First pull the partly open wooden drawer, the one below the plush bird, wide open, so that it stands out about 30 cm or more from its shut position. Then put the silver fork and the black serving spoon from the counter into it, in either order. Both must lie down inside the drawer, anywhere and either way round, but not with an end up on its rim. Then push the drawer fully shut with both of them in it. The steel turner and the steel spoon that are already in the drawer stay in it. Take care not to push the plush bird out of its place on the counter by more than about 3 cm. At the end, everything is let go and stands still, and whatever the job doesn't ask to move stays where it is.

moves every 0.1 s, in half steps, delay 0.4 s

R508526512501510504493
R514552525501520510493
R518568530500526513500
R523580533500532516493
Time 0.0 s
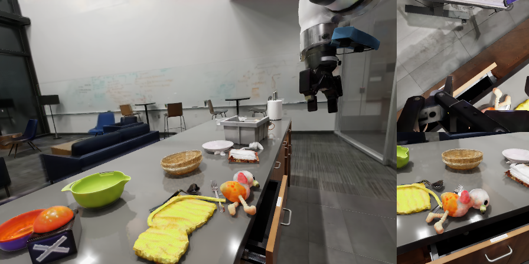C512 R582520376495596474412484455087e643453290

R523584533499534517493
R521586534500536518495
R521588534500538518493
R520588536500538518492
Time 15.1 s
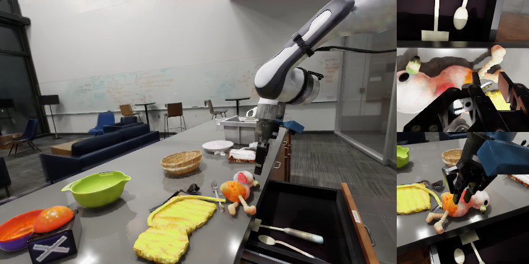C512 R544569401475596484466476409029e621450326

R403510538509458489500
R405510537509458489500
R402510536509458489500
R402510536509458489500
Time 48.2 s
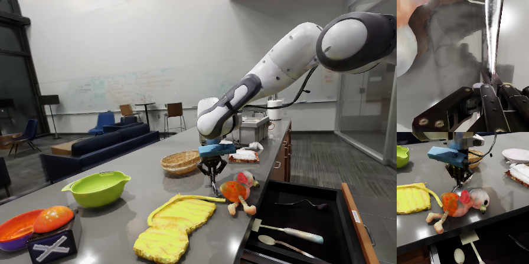C512 R509594441500600501401500488007e587481362

R504486499
R504486499
R504486499
R503488500
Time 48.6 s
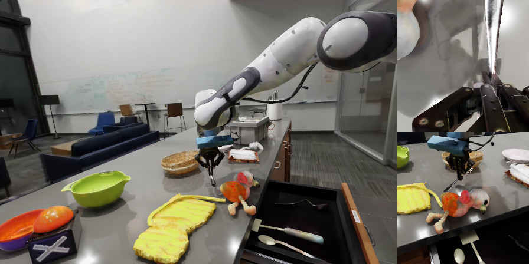C512 R508587443500600502401500488007e588481362

R503490500
R500494497
R499498496
R499500496
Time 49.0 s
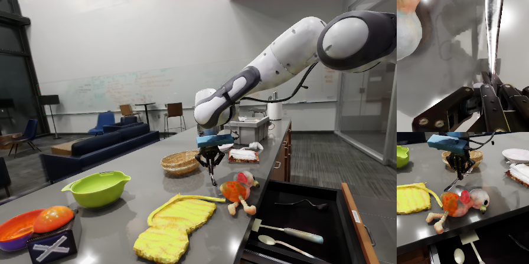C512 R508586444500600501401501488007e588480362

R499500496
hold
hold
hold
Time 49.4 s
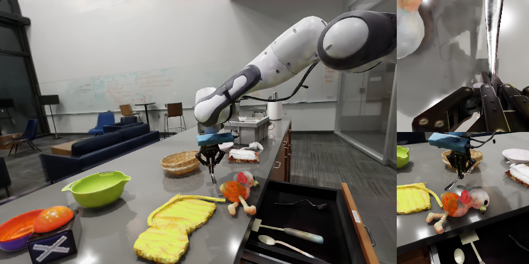C512 R508585444500600500401500488007e588480363

hold
R509460498
R516420494500498500493
R547400481500490500493
R576396469500482500493
R598430458500478500493
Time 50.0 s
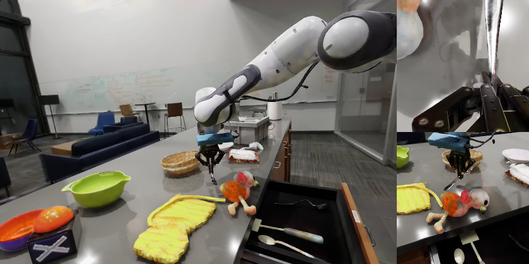C512 R508585443500600500401500488007e589480362

R609464452500476500493
R608492447500476500493
R602504450501476502493
R597508454503478503493
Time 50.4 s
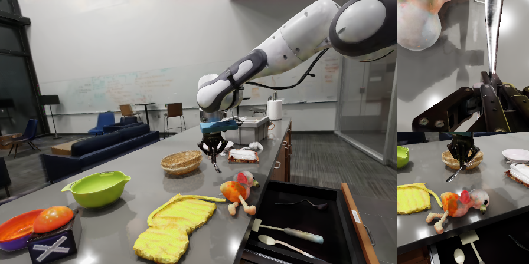C512 R514572442500600500402500482007e593473359

R594506456504478505493
R594502456504478505493
R593498458504476505493
R592496460505476506493
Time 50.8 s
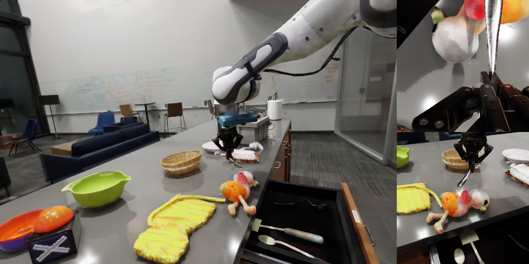C512 R529568436502600498404501470007e602464352

R591498462507476505493
R592500463507478505493
R592500463507478505493
R589506466507478505493
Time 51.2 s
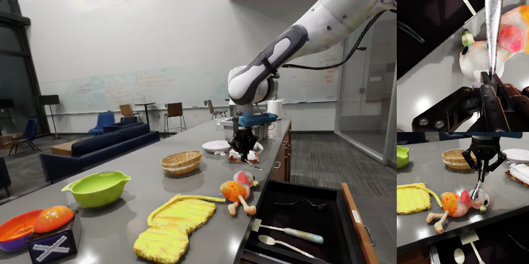C512 R543569430502600497409501459007e609458345

R591512467508478506493
R589516471508478506493
R584526473508480506493
R581536475507480505493
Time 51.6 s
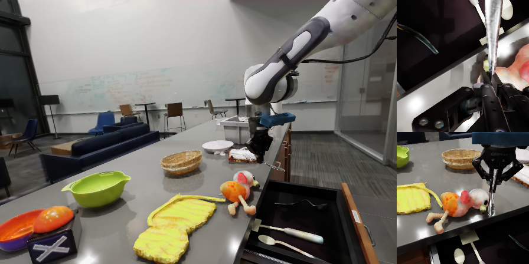C512 R557570424502600496414500449007e616453337

R576542478507480505493
R567554483507482505493
R558562488508484506493
R550568491508486506493
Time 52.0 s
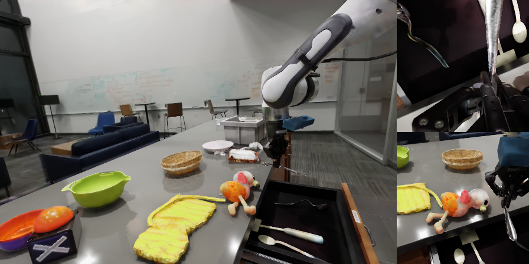C512 R571574419502600497420499439007e621451330

R539576496507490505493
R528584502507492505493
R521592509507494505493
R512598514505494503493
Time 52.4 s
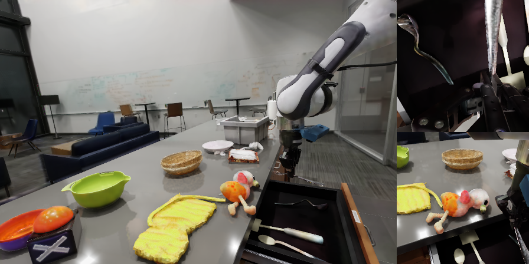C512 R582582414502600496426499432007e623450329

R507602518505496503493
R503604521507498502493
R500606524507500502493
R498602525
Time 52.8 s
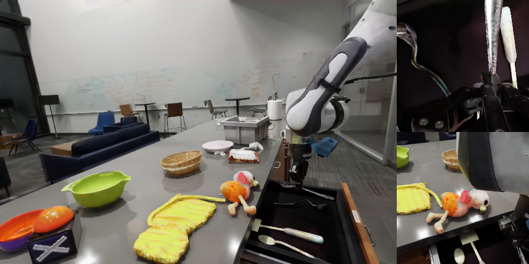C512 R587596411501600497429498429007e621452334

R498576525
R498566528
R496554532
R495550534
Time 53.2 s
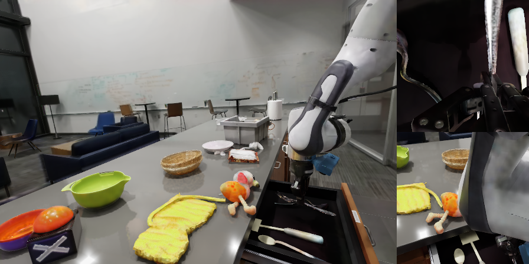C512 R588609410500600498430499429007e618455343

R495544534
R496540532
R496534532
R496530532
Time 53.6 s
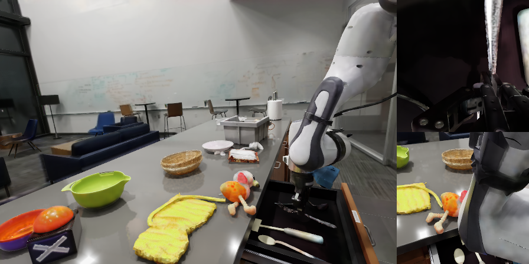C512 R588618409500600497430498429007e614460352

R496524532
R496522529
R496522529
R498518528
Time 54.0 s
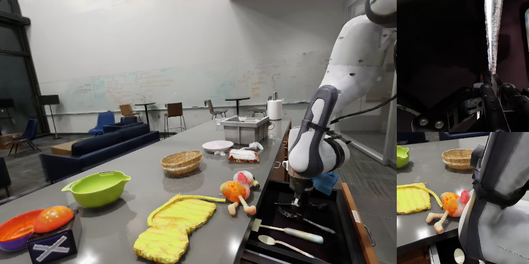C512 R588623410500600497430498429007e612463356

R498518528
R496514529
R496512529
R496510529
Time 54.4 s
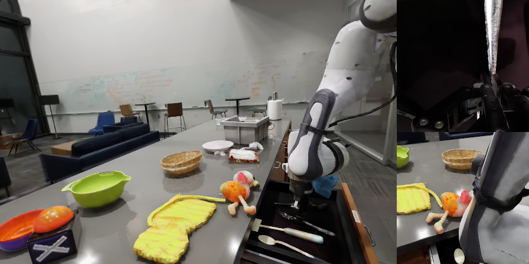C512 R588626410500600497430498429007e612464358

R498510528
R498510528506498500526
R498508528506498500526
R498508528506498500525
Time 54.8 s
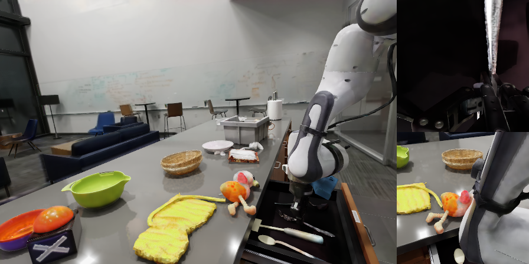C512 R588627410500600497430498429007e611465359

R499508527506498500515
R498508523506500500505
R499506514
R498504507
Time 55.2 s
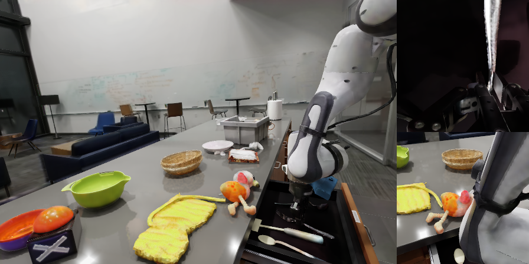C512 R588627411500600498430498429028e611466360

hold
R496498498
R497498497
hold
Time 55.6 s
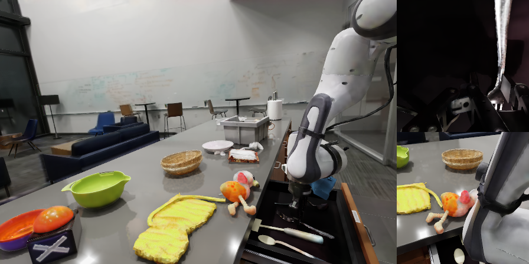C512 R588628414500600500430500429033e610466361

hold
hold
hold
hold
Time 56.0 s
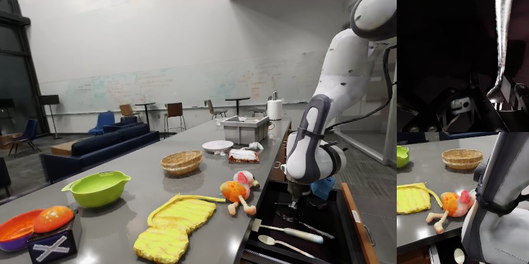C512 R588628414500600500430500428033e610467361

hold
R506460495
R513424491
R540394476
R569374454497498500500
R588384440495496504500
R597402432497492505500
R595422432495492507500
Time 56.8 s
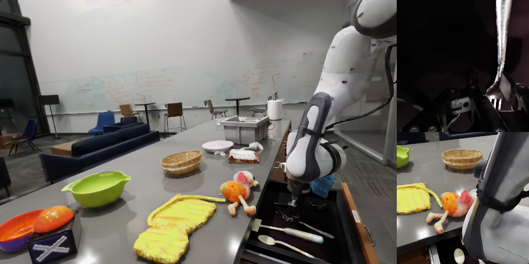C512 R588625415500600501430501429033e611465358

R591444430495488510492
R589458432493484511492
R589466435495482512495
R590472436495482515494
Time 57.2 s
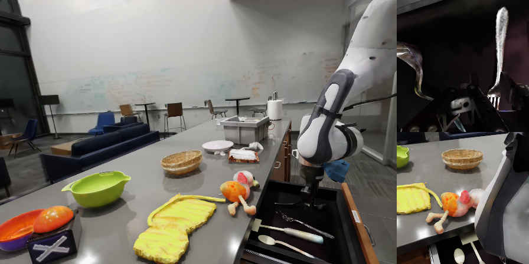C512 R599611410499600501430500428033e620456345

R589478437496480517494
R586480440496480517500
R584482441496480520495
R583484443496480520495
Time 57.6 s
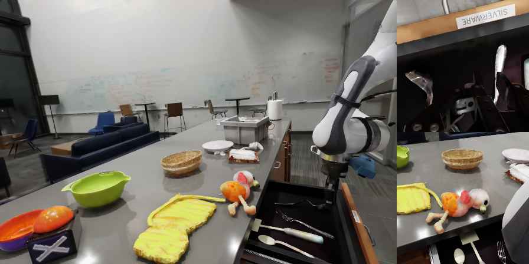C512 R612607402494600498435495424024e626451335

R581484444497480521500
R575500446498480520495
R571516450498482520495
R559524455497482518500
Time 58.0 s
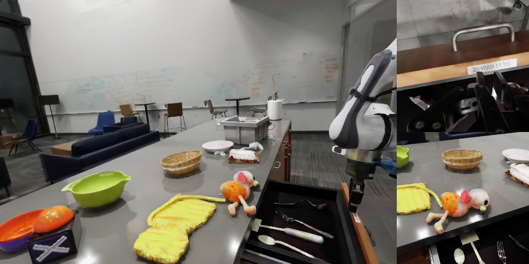C512 R625607395487599495443488419016e631450330

R542550466496486514500
R530572477498490510500
R522578489497492505500
R518588500497492500500
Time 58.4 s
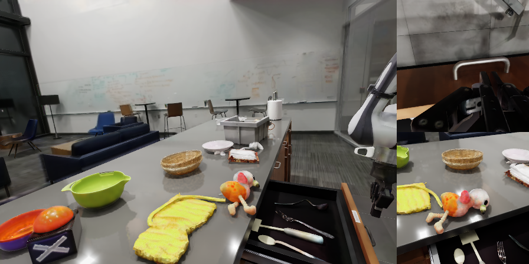C512 R638608388480598492451483415009e635450328

R511592509497492500500
R496580517497494500500
R485566523
R481544527
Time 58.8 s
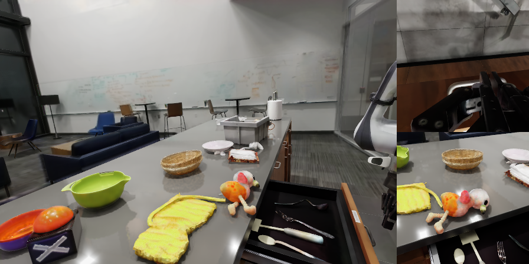C512 R642616383474596491454480413009e634452338

R477526528
R477514528
R475508526
R467504529505500503500
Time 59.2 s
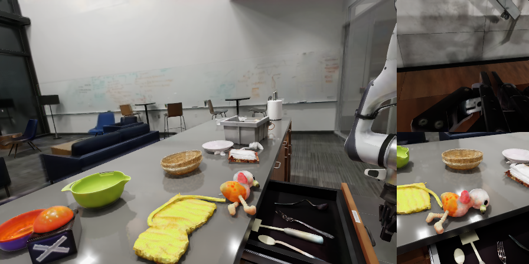C512 R641626383475596489456478413009e631458353

R459504532505500503500
R440504541508500506500
R418502552511500509500
R406502559512498511500
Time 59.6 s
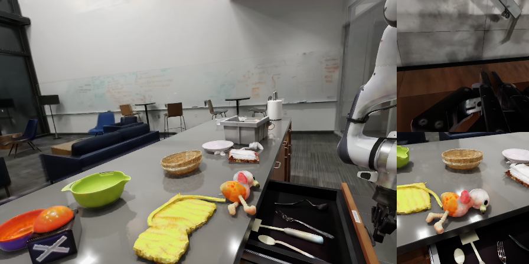C512 R637628386475596488457478413009e630461357

R397502564513498512500
R397502564512498514500
R399502563512498514500
R399502563513498512500
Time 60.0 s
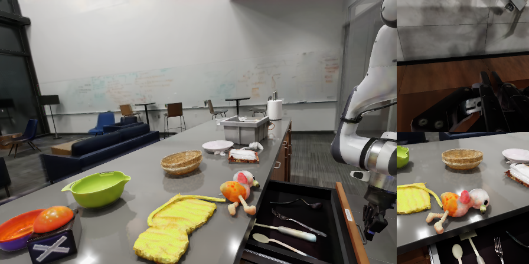C512 R629629390473596492456480413009e628461358

R399502563513500512500
R399502563513500512500
R399502563513500512500
R399502563513498512500
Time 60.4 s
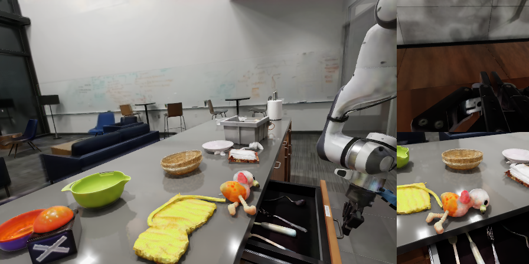C512 R617629397468595496456482412009e625463359

R399504563513498512500
R399504563513498512500
R397504564513500512500
R397504564512500511500
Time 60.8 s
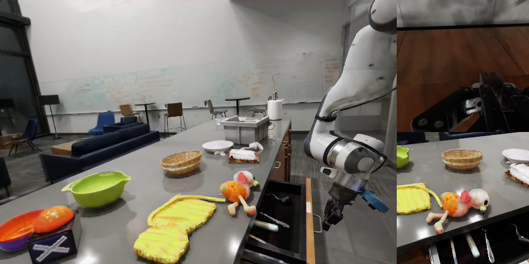C512 R603629405463593503456485411009e622465362

R397502564512500511500
R396502566513500512500
R396502566513500512500
R406502559510500512500
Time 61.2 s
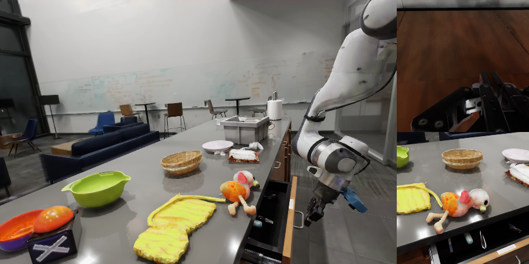C512 R590629412458591507457487411009e618468365

R415502554509500511500
R428502545506500508500
R437502540505500503500
R455500531
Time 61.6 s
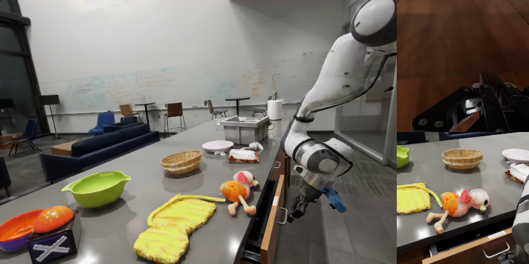C512 R579629418454588511457489410009e615470367

R460500527
R463498524
R463498524
R466498521
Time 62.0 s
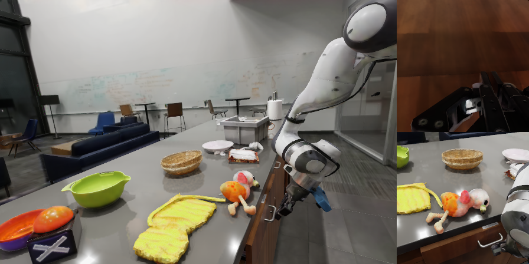C512 R570630423452587513458490410009e612473369

R464496520
R464496520
R464496520
R463496521
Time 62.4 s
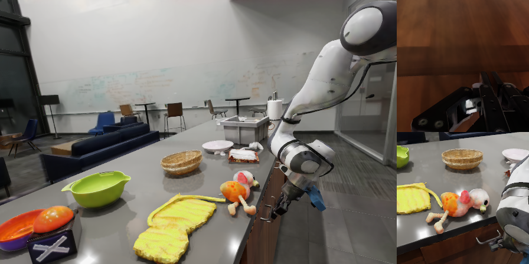C512 R567630425452587514458491410009e611475370

R467496517
R473496515
R478496511
R482496510
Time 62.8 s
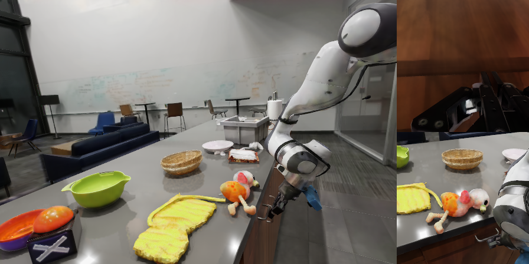C512 R564630427452587514457491410009e610475371

R484496509
R484496509
R484496509
R485496507
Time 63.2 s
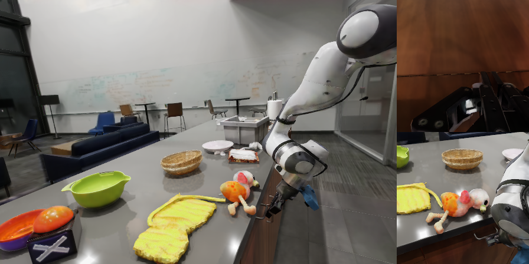C512 R563630427452587515457492410009e609476371

R487494509
R488492508
R488492508
R488490508
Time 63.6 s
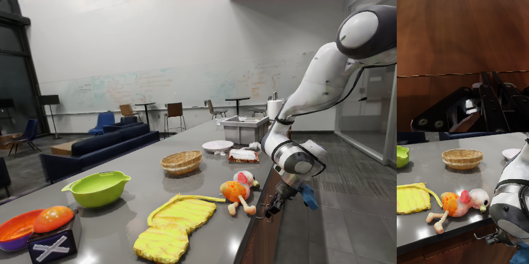C512 R563630427453587514457491410009e609476371

R488490508
R513466494501500504532
R538442480501500504532
R558426469501498504540
R569414454500498506540
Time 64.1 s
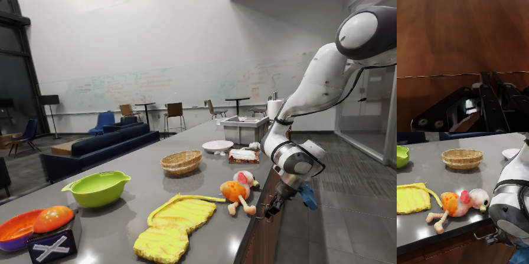C512 R563631428453587514457491410009e609476371

R575412443500498506540
R576418435498498504540
R560440441498498504536
R542460448497498503527
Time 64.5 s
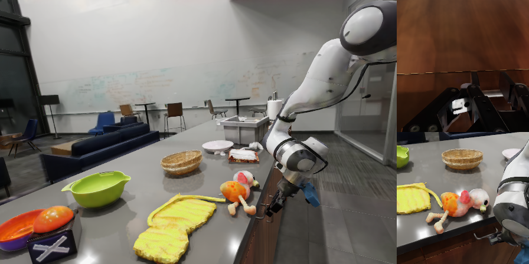C512 R567625428453587515457492410041e612472368

R527478458497500503517
R521488463497500503508
R518494469
R518494472
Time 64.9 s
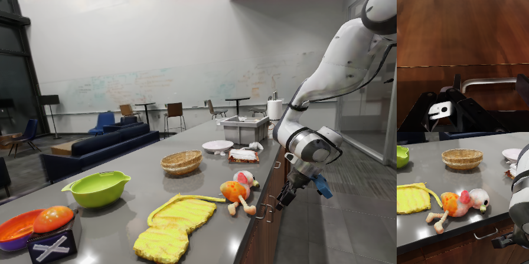C512 R573617425452587516457493410075e616465361

R516492479
R514490488
R506492495
R502494499
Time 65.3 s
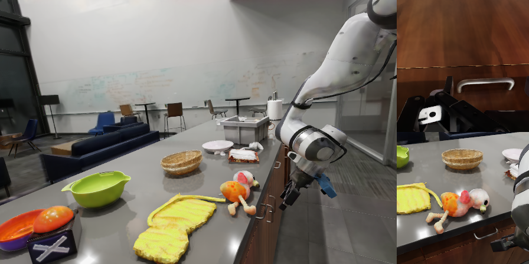C512 R575616422452587515457491410087e617463359

hold
R497502503
R497504503
R497506503
